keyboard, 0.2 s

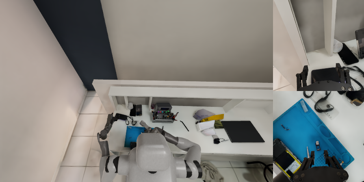R 64 1135 352, -37 87 33, 67 0 74, 25. L -245 1072 520, 27 28 92, 96 3 -29, 72. Camera 1228, -1 78 62, 100 1 0

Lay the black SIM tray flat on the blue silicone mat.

-
